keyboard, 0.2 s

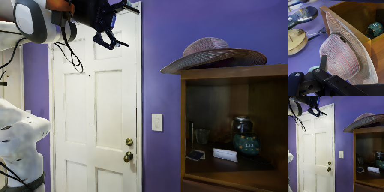R -28 -186 357, 93 35 9, -36 87 33, 87. Camera -84, 0 2 100, 100 1 0

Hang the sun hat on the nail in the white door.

> d2 f1 k1 x3
